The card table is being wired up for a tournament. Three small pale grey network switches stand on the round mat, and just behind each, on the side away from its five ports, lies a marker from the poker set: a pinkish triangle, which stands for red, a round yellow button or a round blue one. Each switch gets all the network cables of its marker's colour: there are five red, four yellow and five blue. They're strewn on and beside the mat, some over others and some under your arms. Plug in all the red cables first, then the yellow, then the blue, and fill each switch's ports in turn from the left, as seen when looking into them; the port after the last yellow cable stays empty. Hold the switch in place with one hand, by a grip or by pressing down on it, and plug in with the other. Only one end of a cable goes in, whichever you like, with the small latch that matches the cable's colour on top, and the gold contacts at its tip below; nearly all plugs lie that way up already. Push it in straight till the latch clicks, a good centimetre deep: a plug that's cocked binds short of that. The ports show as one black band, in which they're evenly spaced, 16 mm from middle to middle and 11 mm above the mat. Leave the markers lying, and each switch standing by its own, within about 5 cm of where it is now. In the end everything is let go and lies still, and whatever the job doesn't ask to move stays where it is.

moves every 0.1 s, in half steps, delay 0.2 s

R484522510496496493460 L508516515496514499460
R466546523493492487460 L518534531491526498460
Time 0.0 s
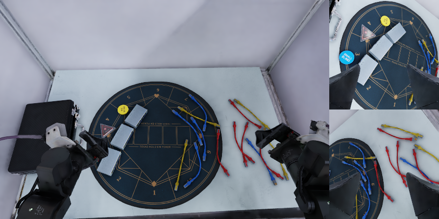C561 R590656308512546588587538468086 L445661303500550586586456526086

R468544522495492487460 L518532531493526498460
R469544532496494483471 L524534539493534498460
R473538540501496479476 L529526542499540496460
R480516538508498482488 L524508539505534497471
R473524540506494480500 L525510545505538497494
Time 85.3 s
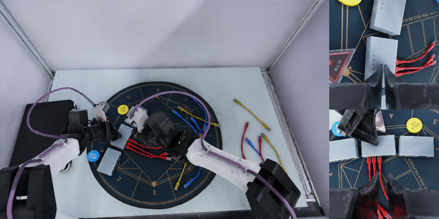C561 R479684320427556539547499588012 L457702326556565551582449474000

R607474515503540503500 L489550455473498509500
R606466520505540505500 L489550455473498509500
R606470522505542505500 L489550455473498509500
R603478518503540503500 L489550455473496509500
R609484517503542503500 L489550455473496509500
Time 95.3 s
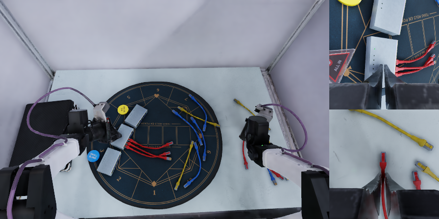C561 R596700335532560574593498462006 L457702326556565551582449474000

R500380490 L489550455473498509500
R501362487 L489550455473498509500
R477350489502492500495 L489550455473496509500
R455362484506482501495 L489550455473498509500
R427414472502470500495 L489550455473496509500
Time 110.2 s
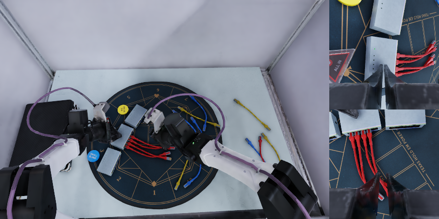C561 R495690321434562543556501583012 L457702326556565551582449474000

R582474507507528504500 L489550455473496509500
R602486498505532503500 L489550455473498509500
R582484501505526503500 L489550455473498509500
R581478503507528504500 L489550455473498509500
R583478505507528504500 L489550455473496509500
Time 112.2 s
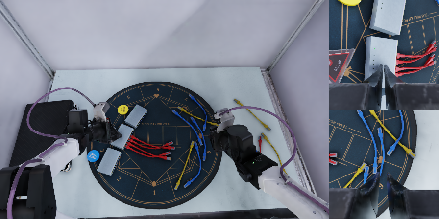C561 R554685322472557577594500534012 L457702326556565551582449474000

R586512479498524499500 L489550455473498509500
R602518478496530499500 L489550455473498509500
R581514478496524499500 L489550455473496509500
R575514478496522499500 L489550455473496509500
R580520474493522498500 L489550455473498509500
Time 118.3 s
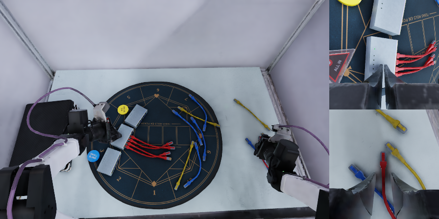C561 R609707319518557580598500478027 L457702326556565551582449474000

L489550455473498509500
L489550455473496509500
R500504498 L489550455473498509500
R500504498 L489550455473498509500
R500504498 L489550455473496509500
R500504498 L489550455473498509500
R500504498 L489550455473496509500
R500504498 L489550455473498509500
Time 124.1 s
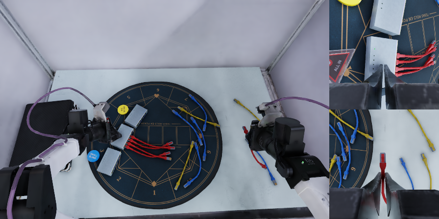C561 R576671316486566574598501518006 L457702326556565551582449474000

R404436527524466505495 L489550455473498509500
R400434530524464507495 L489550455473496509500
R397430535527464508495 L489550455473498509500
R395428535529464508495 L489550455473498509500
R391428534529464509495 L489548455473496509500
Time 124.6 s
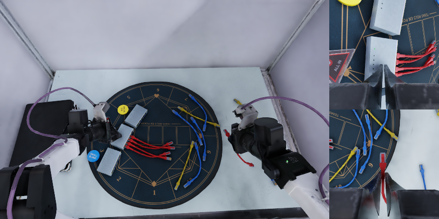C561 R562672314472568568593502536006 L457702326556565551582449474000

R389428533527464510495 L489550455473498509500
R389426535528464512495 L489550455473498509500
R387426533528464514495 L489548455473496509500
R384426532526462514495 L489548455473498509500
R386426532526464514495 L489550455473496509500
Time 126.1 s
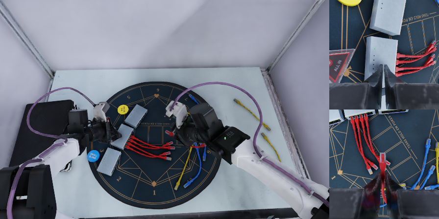C561 R508674317434566535550505586006 L457702326556565551582449474000

R414486521521482518495 L489550455473498509500
R416498526521488520495 L489550455473498509500
R428482526523492519495 L489550455473498509500
R435494528521496520495 L489550455473498509500
R442504531521498518495 L489548455473498509500
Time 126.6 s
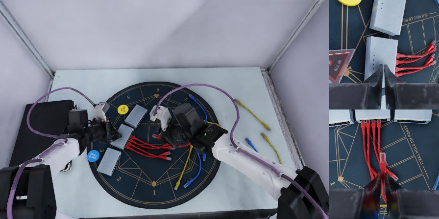C561 R498683317430566527540506591006 L457702326556565551582449474000

R442520532518498516495 L489550455473498509500
R449516527516498515495 L489550455473496509500
R449508527516500515495 L489550455473498509500
R449490527518500516495 L489550455473498509500
R445482530518500516495 L489550455473498509500
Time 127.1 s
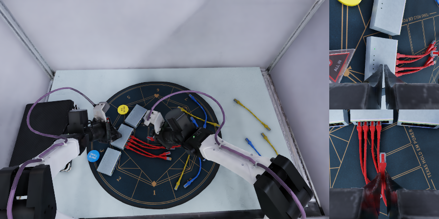C561 R493695319429566526538505592006 L457702326556565551582449474000

R447482527518502516495 L489550455473498509500
R453478528516502515495 L489550455473498509500
R454468530516502517495 L489550455473496509500
R456460529516502517495 L489550455473498509500
R454458530518502516495 L489550455473498509500
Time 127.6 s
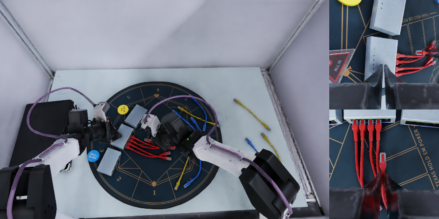C561 R490701319429565526538505593006 L457702326556565551582449474000

R454458530518502516495 L489550455473498509500
R452458530518502516495 L489550455473496509500
R454452530516502517495 L489550455473498509500
R456446529516502517495 L489550455473498509500
R457442527516502517495 L489550455473498509500
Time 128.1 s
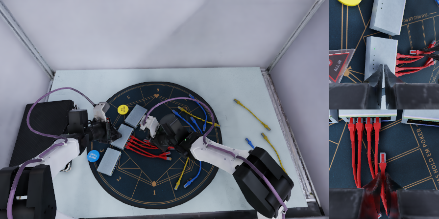C561 R489705320429565526538504593006 L457702326556565551582449474000

R459442526516502517495 L489550455473498509500
R459442526516502517495 L489550455473496509500
R463444525516502515495 L489550455473496509500
R474456521513502511495 L489550455473498509500
R489474513508502506495 L489550455473498509500
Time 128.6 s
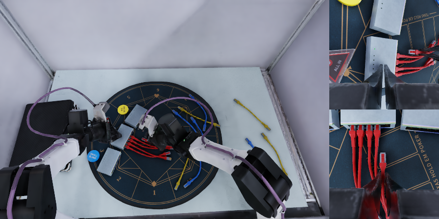C561 R486703321427562528538503593006 L457702326556565551582449474000

R499488504 L489550455473498509500
R502494500 L489550455473498509500
R504496499 L489550455473498509500
R501496498 L489550455473496509500
R501496498 L489550455473496509500
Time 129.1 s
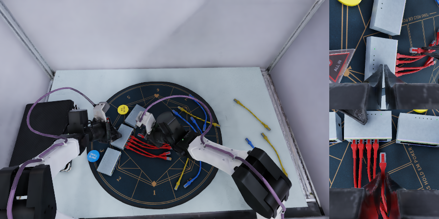C561 R483699324425558531539500592006 L457702326556565551582449474000

R501496498 L489550455473498509500
R501496498 L489550455473498509500
R501496498 L489550455473498509500
R501496498 L489550455473496509500
R501496498 L489550455473498509500
R501496498 L489550455473498509500
R501496498 L489550455473498509500
R501496498 L489550455473496509500
R502496500 L489550455473496509500
R501496498 L489550455473498509500
L489550455473498509500
L489550455473496509500
R501504498 L489550455473496509500
R503506497 L489550455473498509500
R501506498 L489550455473498509500
R491516504 L489550455473496509500
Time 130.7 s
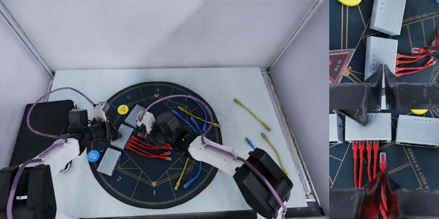C561 R483698324425558532539500592006 L457702326556565551582449474000

R481524509 L489550455473496509500
R478526510 L489550455473498509500
R472532513 L489550455473498509500
R475544514 L489550455473496509500
R479552513 L489550455473496509500
R481552515 L489550455473498509500
R481546515 L489550455473498509500
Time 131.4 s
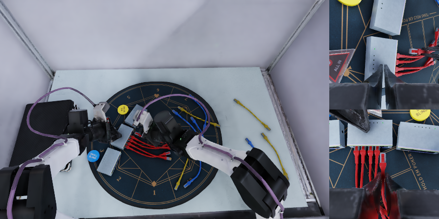C561 R480698325424557531538499593006 L457702326556565551582449474000

R480538513 L489550455473498509500
R484534512 L489550455473496509500
R488530509 L489550455473496509500
R490530509 L489550455473498509500
R492530508 L489550455473498509500
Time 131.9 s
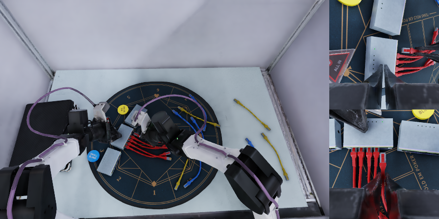C561 R479700325424558531538500593006 L457702326556565551582449474000

R492530508 L489550455473496509500
R492528508 L489550455473496509500
R489518507 L489550455473498509500
R486502510 L489550455473498509500
R486492510 L489550455473498509500
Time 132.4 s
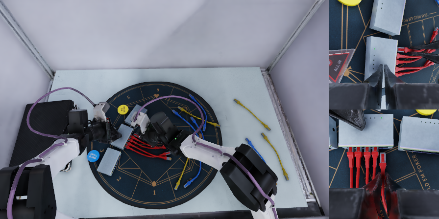C561 R478706326426559531539501592006 L457702326556565551582449474000

R489488507 L489548455473498509500
R497494503 L489550455473496509500
L489550455473496509500
L489550455473498509500
L489550455473498509500
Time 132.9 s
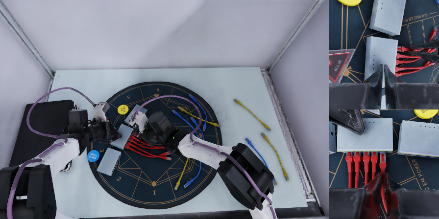C561 R476704327425558531539500592006 L457702326556565551582449474000

L489550455473498509500
L489550455473496509500
L489550455473498509500
R500496500 L489550455473496509500
L489550455473498509500
L489550455473498509500
L489550455473498509500
L489550455473498509500
L489550455473496509500
L489550455473498509500
L489550455473498509500
L489550455473498509500
L489550455473498509500
R500496500 L489550455473496509500
L489550455473498509500
L489550455473498509500
L489550455473496509500
L489550455473498509500
L489550455473498509500
L489550455473496509500
L489550455473498509500
L489550455473498509500
R500498500 L489550455473498509500
R499498502 L489550455473496509500
R497498503 L489550455473498509500
R495500503 L489550455473498509500
R487496505500498502494 L489550455473498509500
R476490510503498505494 L489550455473498509500
R466482512506496509494 L489550455473498509500
R457478517512496514494 L489550455473498509500
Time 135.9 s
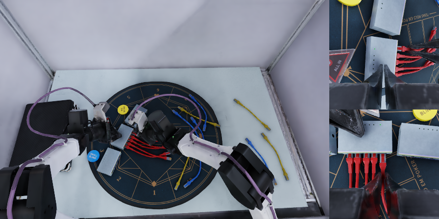C561 R476703327425559531539501592006 L457702326556565551582449474000

R457478517512496516494 L489550455473498509500
R459478516512496516494 L489550455473498509500
R464486513512496514494 L491550455473498509500
R470492511509498510494 L491550455473498509500
R473498509506498509494 L493550452473498509500
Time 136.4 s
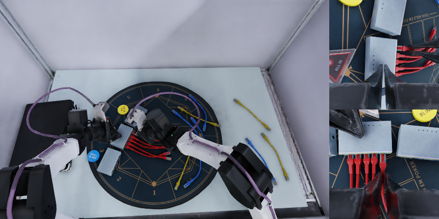C561 R475703328426560530539501592006 L457702326556565551582449474000

R477502508506498507494 L493550452473498509500
R481506507505498505495 L493550454473498509500
R485512506503500503494 L491550455473498509500
R485512506 L491550455473498509500
R485512506 L491550455473498509500
R485512506 L491550453473498509500
R485512506 L491550455473498509500
R485510506 L493550454473498509500
R490504502 L491550455473498509500
L491550455473498509500
L491550455473498509500
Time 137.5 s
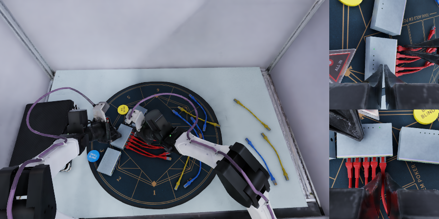C561 R474704328425559531539500592006 L457702326556565551582449474000

L493550454473498509500
L491550455473498509500
R504500499 L491550455473498509500
R504502499 L491550455473498509500
R504502499 L491550455473498509500
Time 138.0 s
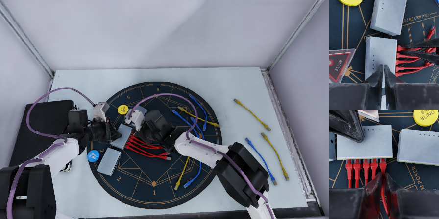C561 R473704329425558531539500592006 L457702326556565551582449474000

R504502499 L493550454473498509500
R504502499 L493550452473498509500
L491550453473498509500
R503502497 L491550455473498509500
L491550455473498509500
R504502499 L491550455473498509500
L491550455473498509500
L491550455473498509500
L491550455473498509500
L491550455473498509500
L493550452473498509500
L491550455473498509500
R501502496 L491550453473498509500
R503500495498498500514 L494534456475498508500
R503500495500498500506 L494518458477498508500
R509494494500498498505 L495504462479498507500
R509484494 L495490464481498507500
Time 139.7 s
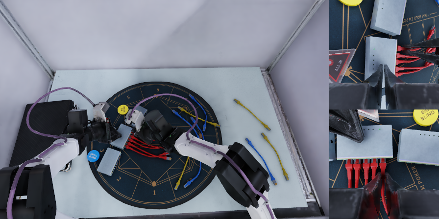C561 R473705328425558531538500592011 L457702326556565551582449474000

R512450497 L496480468483500506500
R511418495 L498470474486500503500
R511388495 L502462481492502502500
R523372494503506503500 L504446493
R534370494503512503500 L506430501506504499500
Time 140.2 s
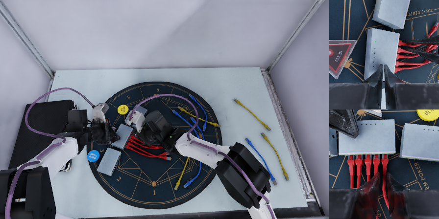C561 R475703327425560530538502592012 L456702323554570547584450480000

R542398494502526501500 L508414515512504497500
R550434494501540498500 L508404523518504498500
R562476491497552495500 L510400526520506497500
R566504492496558493500 L512402524519506495500
R564506491497560495500 L514406525519506495500
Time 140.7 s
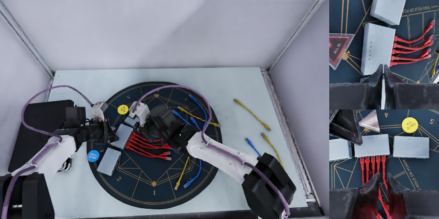C561 R481684325428556540549501587012 L455696322553572545584449482000

R559492496504562499500 L517406527519506493500
R556474501507562504500 L524412533517506494500
R557468505512564505500 L530414540517506494500
R557468507512564505500 L536426547515506494500
R561474504509566504500 L538442548511504493500
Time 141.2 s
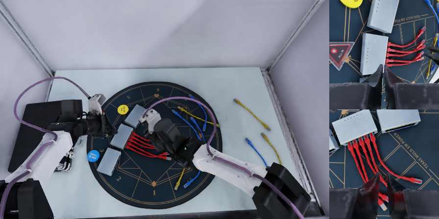C561 R492689320446562557573501569012 L456687327553570548584451479000

R563480503509566502500 L536462549507502494500
R568484500509566502500 L536474549503500495500
R573488497506566499500 L537474551505500495500
R580492491505566497500 L536468557509500496500
R582494491505566495500 L534466558509500496500
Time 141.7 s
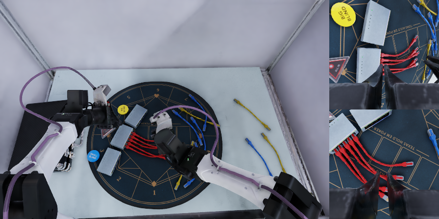C561 R499688319463559572589501545012 L460685333554569548584450477000

R585496488505566495500 L535464561511500495500
R587496485504566493500 L536464563511500495500
R590496482504566493500 L538466563513500495500
R588496483504566491500 L537470561513500495500
R585492484506564490500 L535474559513500495500
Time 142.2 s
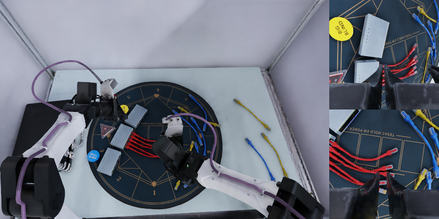C561 R508689316488559580599502514012 L465686341554570546584450478000

R577492488506564490500 L532484554513500495500
R566492492508564492500 L528490547513500495500
R554512495507548488500 L523490536513500495500
R550532494506534484500 L520482530515500494500
R546540495506520482500 L517476527515502494500
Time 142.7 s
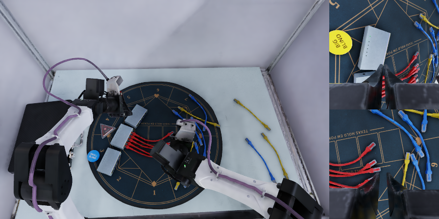C561 R518690313515561578597505478012 L468692347554571546584450479000

R540536496506512482500 L516476523513502495500
R538534497506508482500 L514480517511502495500
R531530501506506482500 L515484513509502496500
R526526504508506484500 L515482513509502496500
R526524504508506484500 L515484511509502496500
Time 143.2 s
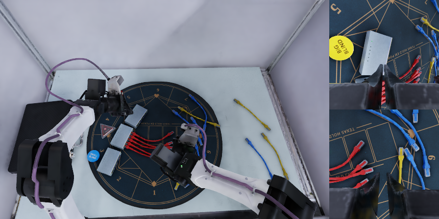C561 R522696311520562576596504472012 L469692349554569548584450477000

R528524504508506484500 L514486509507502496500
R528522504506506484500 L514488507507502496500
R526516504506506484500 L514488505507502496500
R526512504506506482500 L515488504507502496500
R526508504506506482500 L515486504505502497500
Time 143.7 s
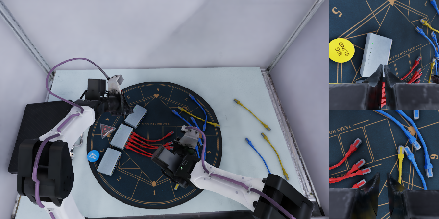C561 R522699311520561577596504472012 L469693350554568549584451477000

R528508504506506482500 L515484504505502495500
R528508504506506482500 L514484505505502495500
R526506504506506482500 L509486504505502497500
R525506502506506484500 L507488502
R521502501505504486500 L504490501
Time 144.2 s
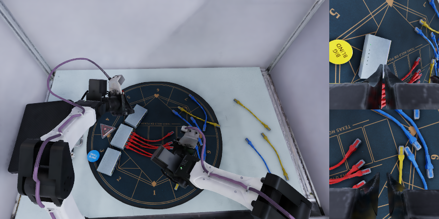C561 R522700312521560577596503471012 L470692351554567550583450476000

R515496501504502491500 L503490497
R510496498501502494500 L503492497
R505498497 L501492498
L501492498
L501494498
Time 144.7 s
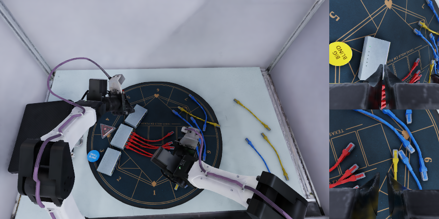C561 R526700312527557578595498469012 L470692351555567550583450475000

R494498501 L500494498
R492498502 L500494498
R492498502 L500494498
R492498502 L500494498
R492498502 L500496498
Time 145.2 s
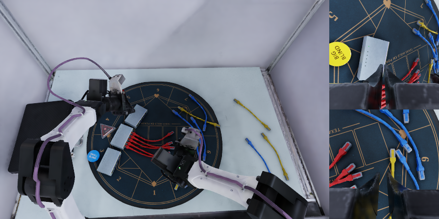C561 R526700312527557577595496469012 L471692351556566550583450475000

R493498504 L500496498
R493498504 L500496500
R495498503
R496498501
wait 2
R506500499500498502508
R514500497500498502508
R519500495500498502506
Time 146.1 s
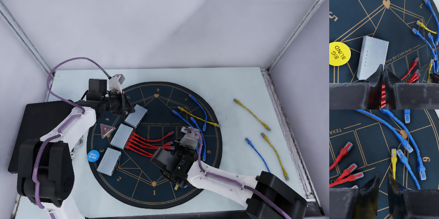C561 R525700312527557578595497469013 L471691351556566550583450475000

R527502491
R529496491
R525490492
R523486494
R520488497
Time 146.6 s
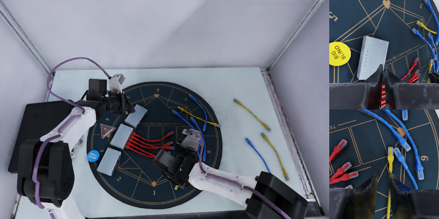C561 R528702311527557578595496470019 L471691351556566550583450475000

R518490498
R515490501
R514492499
R514492499
R514492499
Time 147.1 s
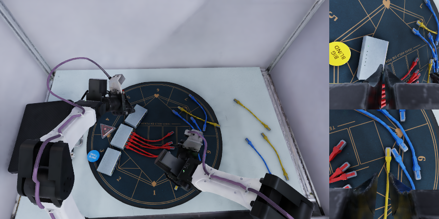C561 R528701310526557578595497470019 L471691350556566550583450475000

R510492500
R504494501
hold
R500504498
R501504498
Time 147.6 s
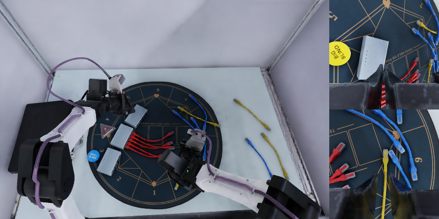C561 R530700310525557578595499470019 L471691350556566550583450475000

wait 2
R505510505500500500508
R508516508500500500508
R512522514500500500506
R508522515
R503520514
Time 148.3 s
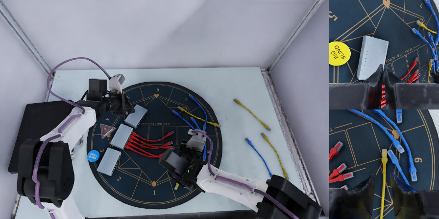C561 R531701311525557578595498470026 L471691350556566550583450475000

R500516508
R499514504
R499514502
R500514502
R502514500
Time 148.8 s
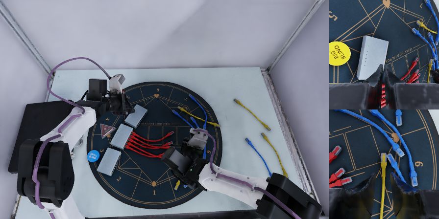C561 R532702313524557579595500470027 L471691350556566550583450475000

R502514500
R502514500
R502510500
R500504500
hold
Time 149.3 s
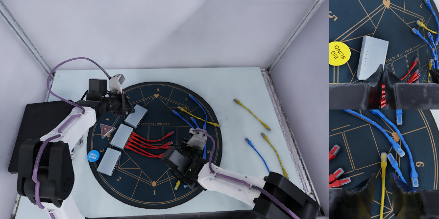C561 R532703313525557578596499470027 L471691350556566550583450475000

R498502500
R498506500
R498512500
R500518500
R502516500
R502512500
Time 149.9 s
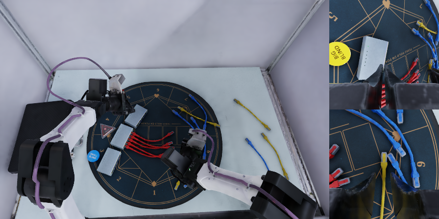C561 R532705313525557578596499470027 L471691351556566550583450475000

R500504500
hold
hold
hold
hold
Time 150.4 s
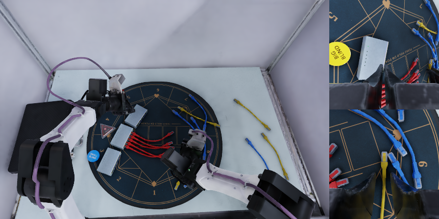C561 R532706313525557578596499470027 L471691351556566550583450475000

R501502498
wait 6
R502502500500500500473 L500514500
R501502498500500500473 L500530500
R501502498500500498482 L500544500
R500502498498500500495 L500560498
R500502498498500500495 L501568494
R500502498498500499495 L499574488492500500500
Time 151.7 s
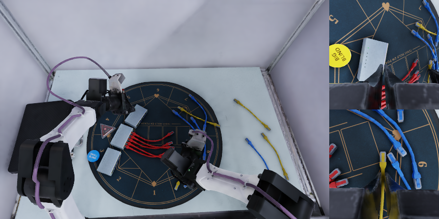C561 R532706313525557579595499470005 L471691352556564552583450473000

R501486498 L499568486492500500500
R500472498 L499560488494500499500
R500442498 L499554486
R500412500 L499554486494500499500
R495384503 L499554486492500500500
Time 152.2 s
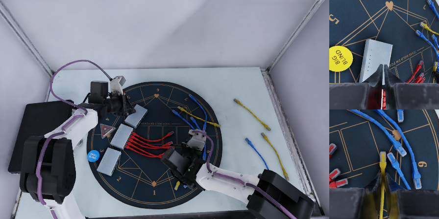C561 R532706313526557578595498470005 L471695352556564552583450473000

R490384509506500509495 L498552484492500500500
R488378511508500508495 L498552484492500500500
R495382505506500507495 L498550484492500500500
R495376505 L498550484492500500500
R496388507505502505495 L498550482490500500500
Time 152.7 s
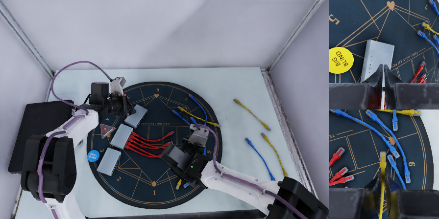C561 R533693312526558577595495471005 L471697353556564553583451473000

R495382505505502505495 L498548482490500500500
R497382505505502505495 L497546480490500500500
R499372504505502505495 L497546480490500500500
R499388502506502507495 L498546482492500500500
R491400504506490507495 L498542482492500500500
